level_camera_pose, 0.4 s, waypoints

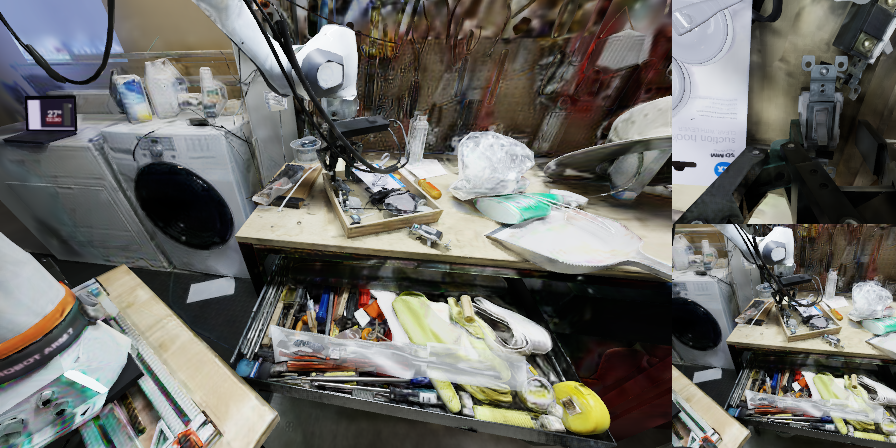R 7 319 664, 0 100 0, -89 0 -45, 44. Camera 372, -1 60 80, 100 2 0
R502580416500600500411500455044

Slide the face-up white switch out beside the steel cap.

R502589416500600500411500455045
